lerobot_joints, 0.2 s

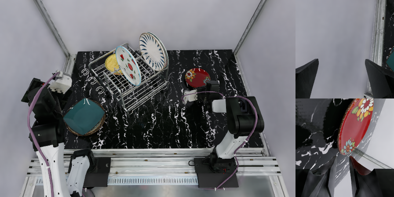R joints 1 100 37 24 -8 -95, 424 -306 55, 77 14 -62, 61 11 79, 20. L joints 11 38 61 -38 -17 46, 210 429 361, 84 47 -26, 14 -66 -74, 86. Camera -169 11 963, 50 1 -86, 0 -100 -1
{"right_j1.pos": 1.4, "right_j2.pos": 100.0, "right_j3.pos": 37.1, "right_j4.pos": 24.5, "right_j5.pos": -7.6, "right_j6.pos": -95.1, "right_grip.pos": 23, "left_j1.pos": 11.3, "left_j2.pos": 38.5, "left_j3.pos": 60.7, "left_j4.pos": -37.7, "left_j5.pos": -16.8, "left_j6.pos": 45.7, "left_grip.pos": 100}

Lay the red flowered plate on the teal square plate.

{"right_j1.pos": 1.6, "right_j2.pos": 103.2, "right_j3.pos": 38.6, "right_j4.pos": 25.1, "right_j5.pos": -6.9, "right_j6.pos": -95.7, "right_grip.pos": 23, "left_j1.pos": 11.3, "left_j2.pos": 38.5, "left_j3.pos": 60.7, "left_j4.pos": -37.7, "left_j5.pos": -16.8, "left_j6.pos": 45.7, "left_grip.pos": 100}
